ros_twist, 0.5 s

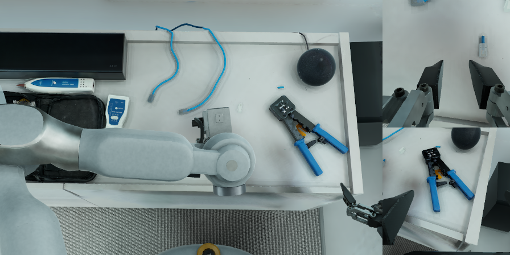R 308 -319 161, 80 25 -55, 30 -95 0, 98. L 403 0 80, 36 4 -93, 12 -99 1, 31. Camera 156 47 1091, 27 0 -96, 2 -100 0

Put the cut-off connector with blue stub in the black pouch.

right_twist: {linear: {x: 0.000, y: 0.000, z: 0.000}, angular: {x: 0.00, y: 0.00, z: 0.00}}
right_gripper: {position: 0.098}
left_twist: {linear: {x: 0.013, y: -0.058, z: -0.029}, angular: {x: 0.01, y: 0.01, z: 0.02}}
left_gripper: {position: 0.030}
